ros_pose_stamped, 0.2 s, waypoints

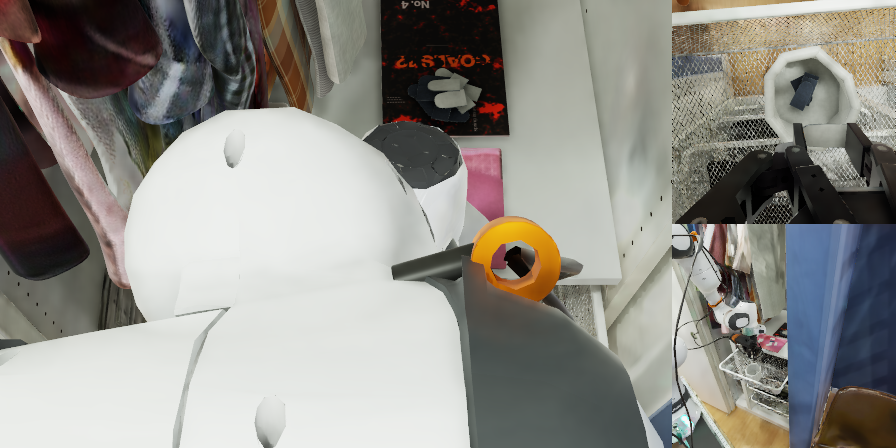R 421 109 -2, -11 -2 -99, -23 97 0, 35. Camera 149 61 869, 41 15 -90, 31 -95 -2
pose: {position: {x: 0.4207, y: 0.1093, z: -0.0017}, orientation: {x: 0.114, y: -0.992, z: 0.006, w: 0.054}}
gripper: {position: 0.0351}

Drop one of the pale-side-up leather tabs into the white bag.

pose: {position: {x: 0.4080, y: 0.1035, z: -0.0587}, orientation: {x: 0.164, y: -0.983, z: 0.014, w: 0.076}}
gripper: {position: 0.0001}
